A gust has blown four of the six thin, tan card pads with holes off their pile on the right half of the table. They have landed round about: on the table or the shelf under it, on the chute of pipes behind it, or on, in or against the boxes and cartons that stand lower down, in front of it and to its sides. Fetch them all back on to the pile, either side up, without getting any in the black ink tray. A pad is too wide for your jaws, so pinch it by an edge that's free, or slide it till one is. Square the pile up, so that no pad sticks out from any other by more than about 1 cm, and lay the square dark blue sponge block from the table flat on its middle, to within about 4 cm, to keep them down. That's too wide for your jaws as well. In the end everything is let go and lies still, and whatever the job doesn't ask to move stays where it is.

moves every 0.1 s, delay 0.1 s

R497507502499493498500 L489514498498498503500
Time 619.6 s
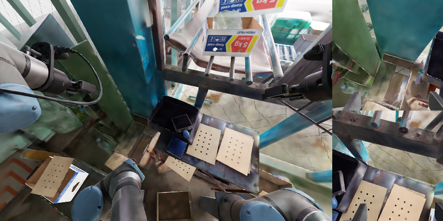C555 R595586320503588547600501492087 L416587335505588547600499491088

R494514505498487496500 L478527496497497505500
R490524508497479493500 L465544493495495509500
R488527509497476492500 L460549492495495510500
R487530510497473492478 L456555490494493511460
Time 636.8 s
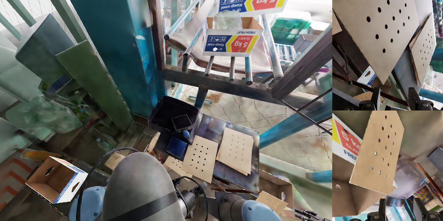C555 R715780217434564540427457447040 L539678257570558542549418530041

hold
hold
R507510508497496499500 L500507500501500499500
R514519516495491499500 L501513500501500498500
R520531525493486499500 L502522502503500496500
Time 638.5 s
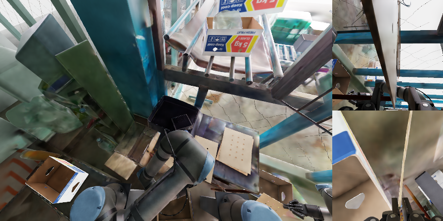C555 R710795219423562512453456423004 L547693265595507530506400503041

R496469485504495501495 L500499501502503493485
R505466500500501500495 L500500501501502497461
R505462501500501500495 L500500501500500498474
R504472500 L500500500500500500476
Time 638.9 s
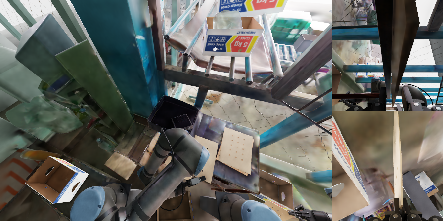C555 R709783216421561510457458420004 L547693266596500527500400500008

R503487500 L500500500500500500493
R501498500 L499498500500501499500
L498496500499501497500
L497491500496501493500
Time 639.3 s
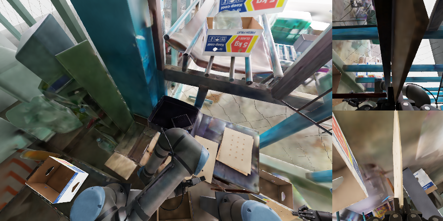C555 R709780216421561511457458420004 L546692265596499527499400501004

R501498500 L498487499495500491496
L504486498495500490496
L509487496496499490496
L518489495497499493496
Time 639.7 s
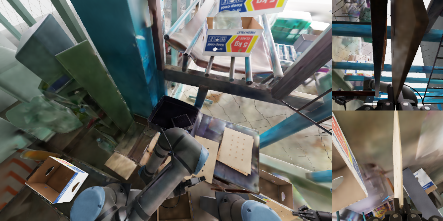C555 R709780216421561511457459420004 L547688265596490527488401507004

L522490493497499496496
L527481495496499500496
L528471497494500501496
L532459502491500506496
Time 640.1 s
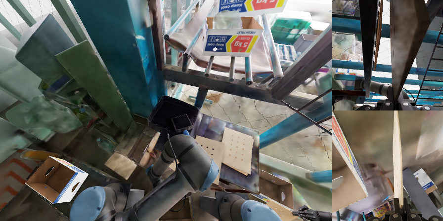C555 R709780216421561511457459420004 L556682263595490529486402511004

L534455506490501509496
L523468505494500507496
L510485502498500503496
hold
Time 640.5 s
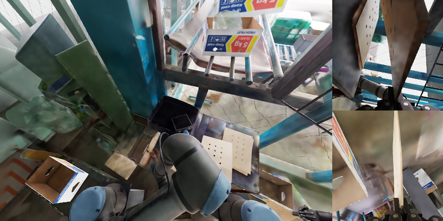C555 R709780216421561511457459420004 L564671264596500529494402519004

hold
hold
hold
L505484504499500501496
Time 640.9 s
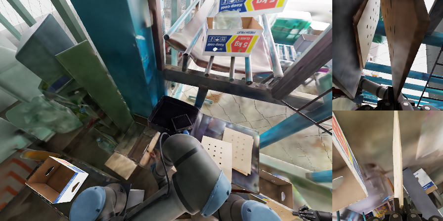C555 R709780216421561511457459420004 L564671264596500529494402520004

L510469507497500502496
L521460512495501505496
L529464513493502507496
L538469515492502509496
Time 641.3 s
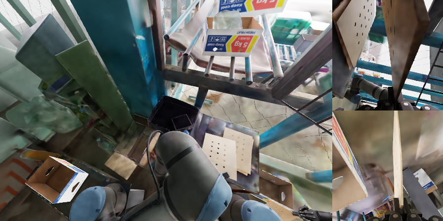C555 R709780216421561511457459420004 L571660268596507527500403525004

L541471515491503509496
L548475518491503509496
L551476521491504508496
L556479524491504508496
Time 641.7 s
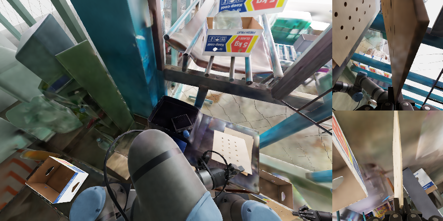C555 R709780216421561511457459420004 L587651274595521522512407535004

L556480524491505508496
L547498521492504507496
L536515516494502505496
R495494486502501500495 L518533508497501503496
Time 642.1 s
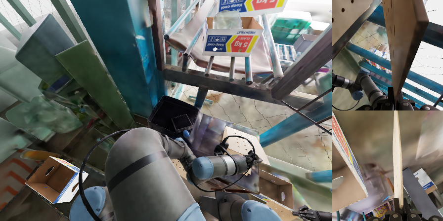C555 R709780216421561511457459420004 L604649281594531515522413543004

R490488471504502499495 L508537504
R481488452507503498495 L500532500
R476493444508503497495 L500524501
R468495438509502496495 L499519497501503505514
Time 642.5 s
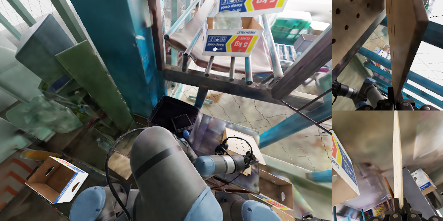C555 R703776202423561518453465419004 L606660281594532514523413544004

R464493437510501495495 L497521494503506510505
R457485443509499492495 L496523491505507515512
R454478448507497490495 L496523491506507515500
R452465465504493488495 L497524492506506515512
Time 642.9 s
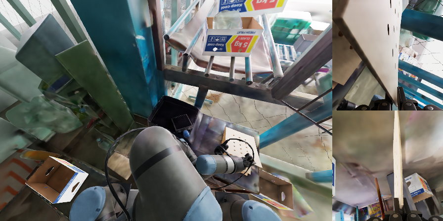C555 R688772181429566524451478415004 L605668279589546509539416537016

R454459476501491487495 L498525493506506515506
R456451496498487487495 L499526493506505515512
R458448505496486487495 L500525494506505516507
R463444520494482488495 L500526495506504516512
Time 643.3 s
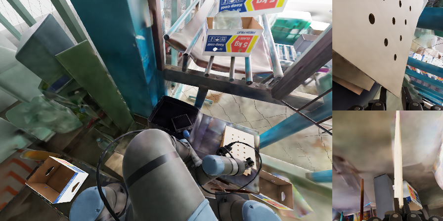C555 R672756177437577514461485409004 L604678276579561507557423528029

R465444527493481489495 L501526497506503516506
R471445537491479490495 L496517494504501510509
R474447542491479490495 L491508491502501504500
R480449548490478489495 L483501487500500500505
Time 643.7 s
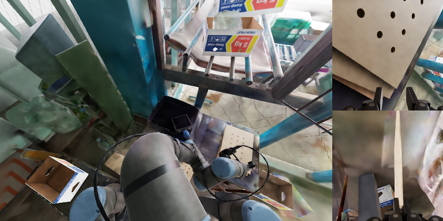C555 R661736189447585492481479404004 L603685274570571509568431523038

R481450550489477489495 L481499485
R484452552489476489495 L482483489499499500500
R484453553489476490495 L486468495499498500500
R484454554489476489495 L477462514494490500500
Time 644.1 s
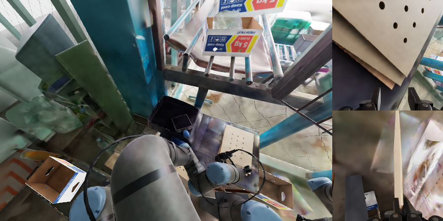C555 R654718207465588467506467406004 L597680270570571509568430523040

R483454555489476489495 L466469528490483500500
R483457554489475488495 L455478540487476500540
R483460554490475488495 L455481540487475500540
R481463552491475488495 L454485540486474500540
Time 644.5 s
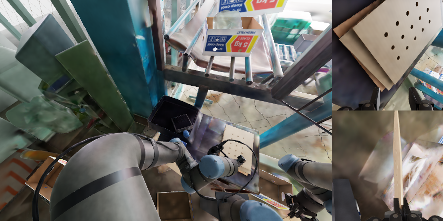C555 R648703227490585448528452417004 L583670282566573516559435548055

R481465551492476488495 L454486540486474500533
R479468550492475488495 L453487539487474500521
R478470550492475487495 L453487539487474500508
R476471549492474487495 L453488538487474499500
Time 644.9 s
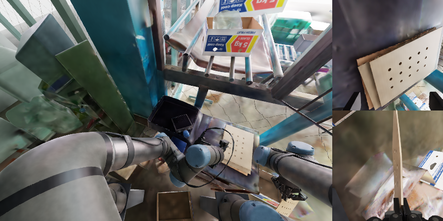C555 R641691245520579442543439433004 L567665296560576524539446575088

R475472548492475487495 L453489538487474499500
R474473546493475486495 L452491537488474499500
R472473546494475486495 L452491537488474499500
R472475544494474485495 L451493536488474499500
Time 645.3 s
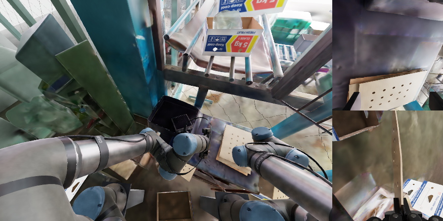C555 R632681262551567446549426454004 L550662309552580530511459591088

R471476543494474486495 L451493536488474498500
R470479541494475485495 L451495536488474498500
R469481539494475485495 L451496535488473498500
R466484536494475485495 L451498534488473499500
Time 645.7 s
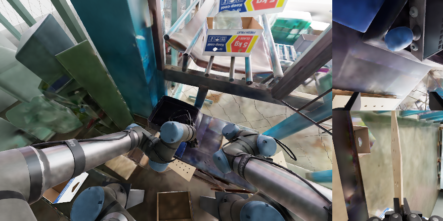C555 R621673277576552462546415475004 L532660322543584533480473594088

R463485534494474486495 L450499533488473499500
R458486530494474487495 L450500533488474499500
R455486526493473487495 L450501533488474498500
R452485517492473488495 L451502533489474498500
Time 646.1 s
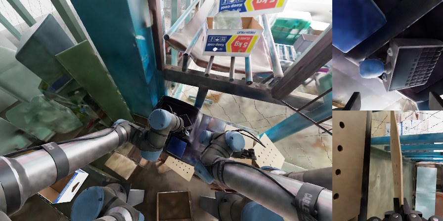C555 R607668288592536486535407496004 L515660334533589532450488585088

R449484512492473489495 L450503533489473498500
R448484503491474490495 L450503532489473499500
R449484498491475490495 L449504531489473499500
R458497493492479491495 L450505530489473498500
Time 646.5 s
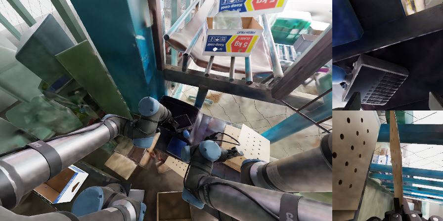C555 R589662290596524514521404516004 L497661345524592529424499565088

R466509491494483492495 L449506530489473498500
R483525494497491495495 L449506529489473498500
R492531497499496498495 L449506528489474498500
R501529500 L449507526489474498500
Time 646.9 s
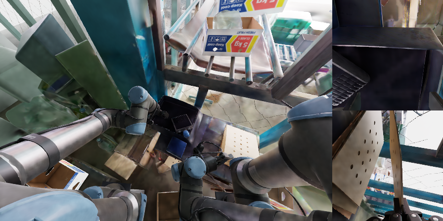C555 R580668288595518527512403523004 L479663355518596523407508536088

R500522500 L448508525489473498500
R500516499500501507514 L448511522489473499500
R499516498500503514500 L448513519489473499500
R499517497499504520509 L449517515488474499500
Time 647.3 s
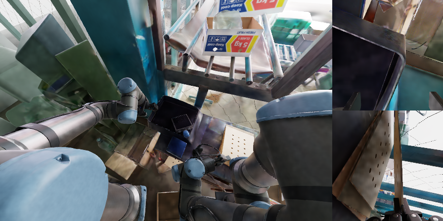C555 R580675288593526526520405522014 L460667364513598515401513502088

R499519497499504520500 L449519511488473498500
R500519497500502520500 L453522507489475499500
R500520498501502520500 L456523504490477499500
R498509496500501512525 L464522501492481499500
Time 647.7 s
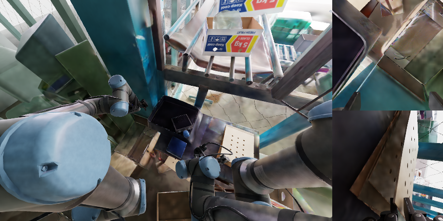C555 R580682287585548523544413521013 L443674367511599505406512469088

R496499493500501505525 L468520500492483499500
R488494488500500500525 L482512499496490500500
R483497485500500500513 L492506500498496500500
R486500490
